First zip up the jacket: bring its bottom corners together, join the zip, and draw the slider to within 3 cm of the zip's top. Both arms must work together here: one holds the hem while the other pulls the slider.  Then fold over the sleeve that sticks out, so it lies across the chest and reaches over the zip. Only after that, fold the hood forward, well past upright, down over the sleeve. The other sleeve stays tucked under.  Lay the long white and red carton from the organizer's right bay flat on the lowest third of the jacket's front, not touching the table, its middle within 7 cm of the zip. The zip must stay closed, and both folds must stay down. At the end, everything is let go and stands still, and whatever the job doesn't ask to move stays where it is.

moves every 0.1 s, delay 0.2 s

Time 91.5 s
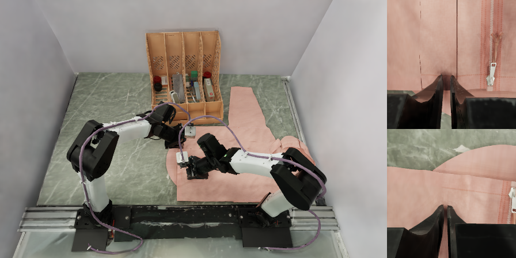C559 R502735330427567489488503599005 L497731366571570502503500400007

L502498502
L502498502
L502498502
L501499502
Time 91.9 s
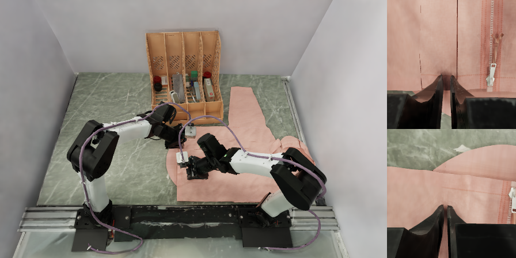C559 R502735330427567489487503599005 L497731366571570502503500400007

L501499502
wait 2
L498500501
L496500501
L495500501
L493500502
L493500502
L494500502
L495500501
L495500501
L495500501
L496500501
L497500500
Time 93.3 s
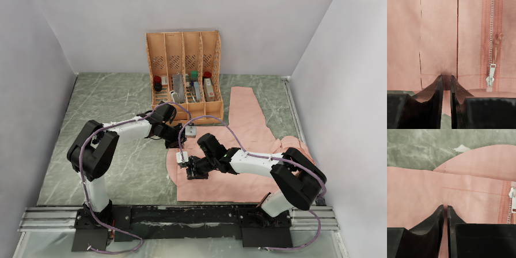C559 R502735330427567489488503599005 L497731366571570502503500400007

hold
hold
hold
L499501498
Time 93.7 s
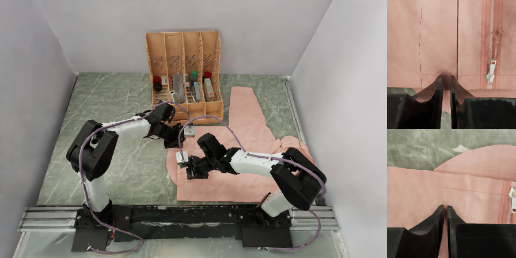C559 R502735331427567490488502599005 L496730367571570502503500400007

L499502498
L499502498
L499502498
L500502498
L500502498
L500502498
L500502498
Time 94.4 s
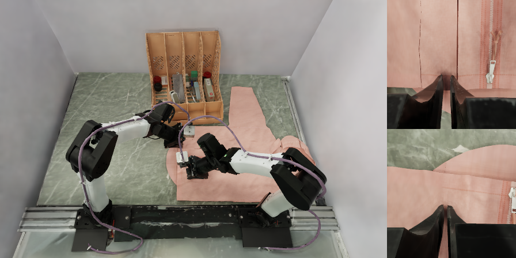C559 R502735331427567490488502599005 L496730367572570502503501400007

L500501499
hold
hold
R500501500500500500514
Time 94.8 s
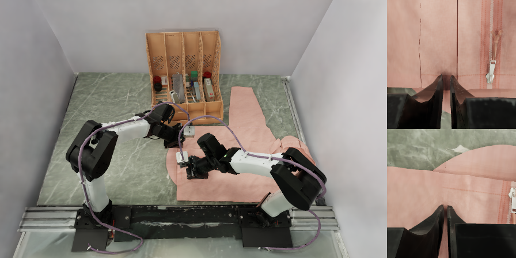C559 R502735331427567490488502599005 L496730367572570502503501400007

R500501500500500500508 L500502500
R500485500500500500506
R500470499 L500502502
R500456499 L500502502
R499457500 L500502502
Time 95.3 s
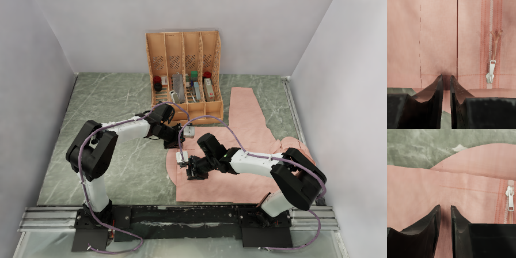C559 R502734331427568490488502599013 L496731366572570501502499400007

R500467499 L501502502
R501479496 L501502504
R505497503502502501518 L502500507
R504503517509506504518 L501500507
